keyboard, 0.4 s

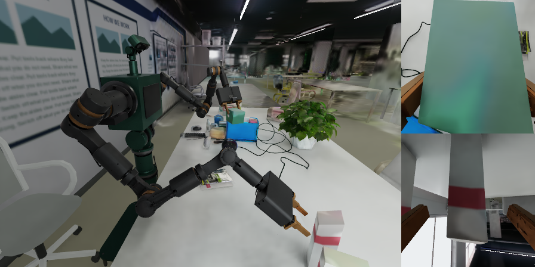R 293 425 435, 75 57 -32, 39 -1 92, 72. L 195 270 1125, 24 80 -54, -94 6 -32, 66. Camera 567, 0 34 94, 100 0 0

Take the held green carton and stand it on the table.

L> a108 f20 s99 i1 e21 j3 x7
